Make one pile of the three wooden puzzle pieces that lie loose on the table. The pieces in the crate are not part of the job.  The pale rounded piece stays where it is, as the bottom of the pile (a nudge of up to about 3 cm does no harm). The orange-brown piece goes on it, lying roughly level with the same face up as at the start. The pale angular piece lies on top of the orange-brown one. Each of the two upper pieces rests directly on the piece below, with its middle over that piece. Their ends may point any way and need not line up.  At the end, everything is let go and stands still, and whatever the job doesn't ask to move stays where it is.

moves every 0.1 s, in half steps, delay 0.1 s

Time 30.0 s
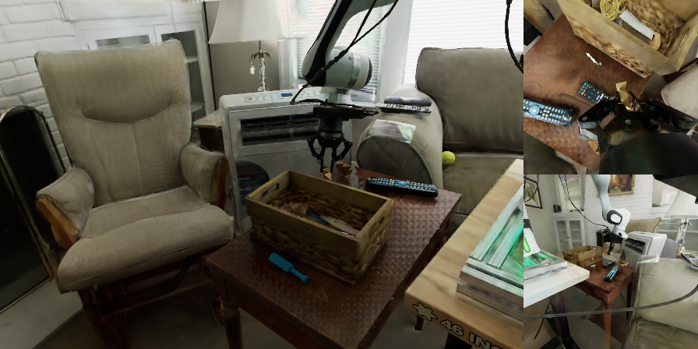C526 R544606473483591463403490520021e593456430

R582482599496592496490
R574484602496592496490
R567484605496590496490
R555490592496580498490
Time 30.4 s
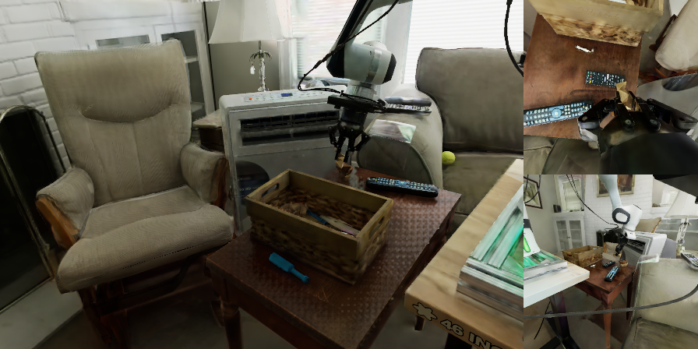C526 R558605489468591473421490560021e602456434

R546498581496570498490
R531508557496552498490
R519514538496538498490
R506514519496524498490
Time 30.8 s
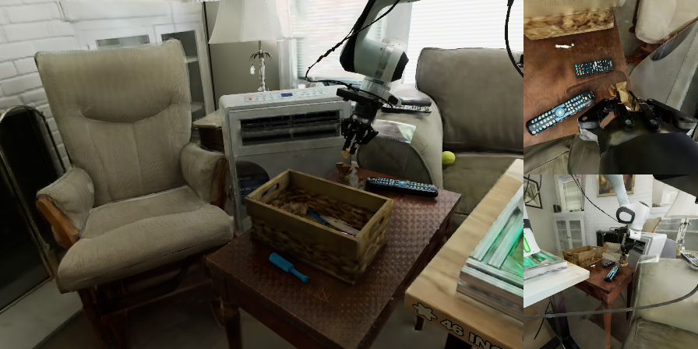C526 R566604501462591484444491582021e606457435

R501510510496516498490
R498504504498510498490
R498500502498508500490
R498498502498508500490
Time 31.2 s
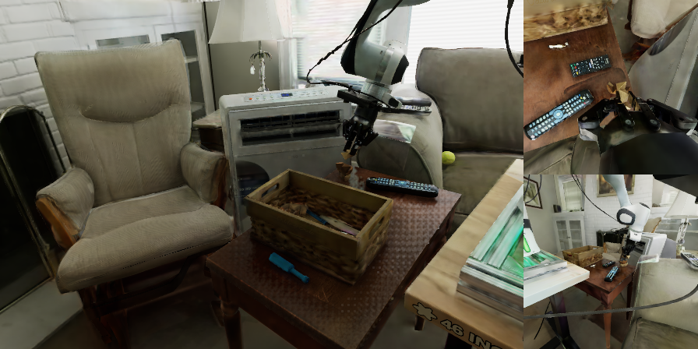C526 R567606503461591486448491585021e606458436

R498498500498508500490
R498498500498506500490
hold
hold
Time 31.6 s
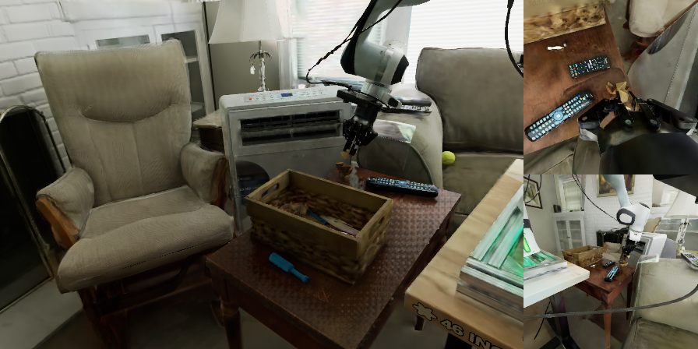C526 R567606503461591486450492586021e606458436

hold
hold
hold
hold
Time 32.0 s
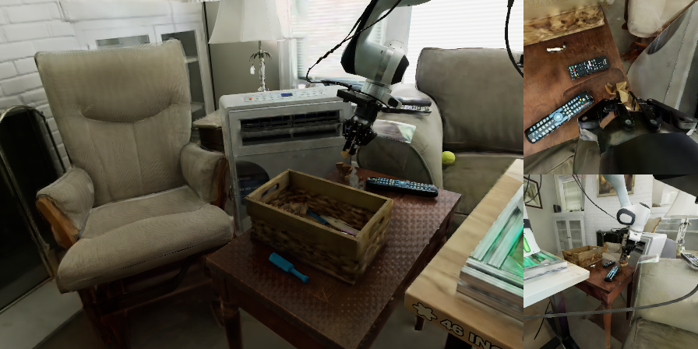C526 R566606503460591486451492587021e607458437

hold
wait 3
R499502494
R497506492
R490516485
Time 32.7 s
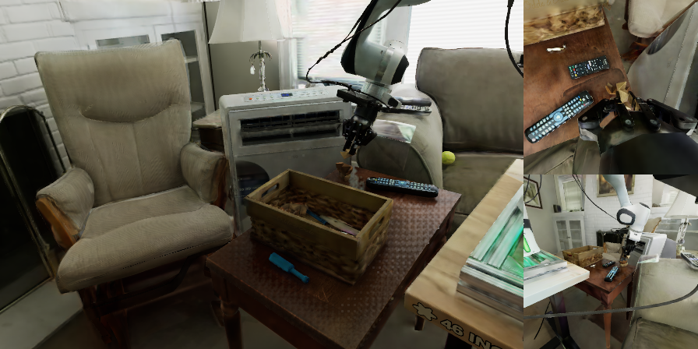C526 R566606503460591486451492587021e607458437

R484526480
R484532482
R488536485
R493532493
